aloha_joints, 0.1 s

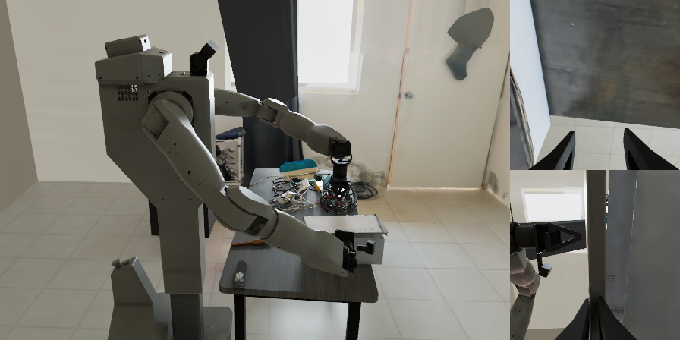R joints -55 -52 90 67 -124 -47 51, 620 -197 150, 18 98 -5, -1 -5 -100, 7. L joints 74 32 -89 -80 -21 -38 78, 645 79 182, 0 1 -100, -2 100 1, 39. Torso joints -275. Base. Camera 295 -1653 931, 0 94 -34, 100 0 0
[1.290, 0.553, -1.559, -1.397, -0.362, -0.671, 1.355, 0.44, -0.960, -0.900, 1.568, 1.176, -2.169, -0.814, 0.886, 0.08, -0.275, 0.000, 0.000, 0.000]

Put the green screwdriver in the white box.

[1.291, 0.553, -1.559, -1.397, -0.361, -0.671, 1.355, 0.47, -0.960, -0.880, 1.567, 1.170, -2.171, -0.812, 0.884, 0.00, -0.275, 0.000, 0.000, 0.000]
